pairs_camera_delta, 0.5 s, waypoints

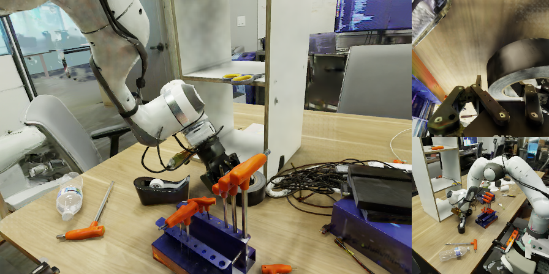R 83 155 710, 51 86 0, 62 -37 70, 54. Camera 473, -8 -91 -41

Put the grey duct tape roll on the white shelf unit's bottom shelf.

position x=-2 y=+0 z=-1 rotation rx=+0.2 ry=-0.2 rz=+0.1 grip=-54
